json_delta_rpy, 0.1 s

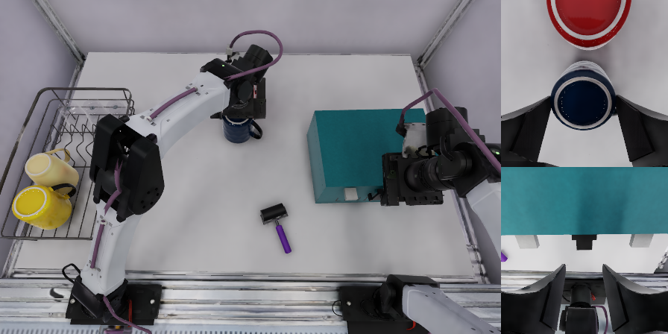R 202 -309 144, 29 1 -96, 3 -100 0, 50. L 462 38 81, 53 6 -85, 3 -100 -5, 85. Camera -1 0 728, 43 0 -90, 1 -100 0

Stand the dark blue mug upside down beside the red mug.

{"left": {"grip": 0.70}}
